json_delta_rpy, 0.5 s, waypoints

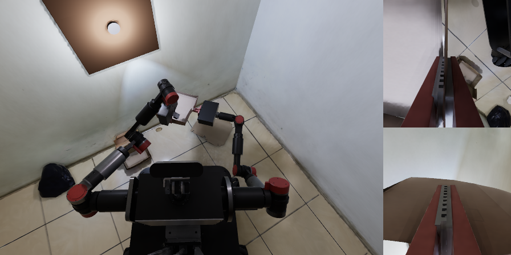R 540 -43 490, 33 94 -9, -94 33 1, 0. L 427 66 545, -1 0 -100, -94 34 1, 1. Camera -129 -40 1490, 48 -1 -88, -2 -100 0

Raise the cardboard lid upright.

{"right": {"position": {"x": 4.1, "y": -1.7, "z": 25.6}, "rotation": {"roll": 0.0, "pitch": -0.1, "yaw": -0.1}}, "left": {"position": {"x": -0.1, "y": 0.1, "z": -0.1}, "grip": 0.00}}
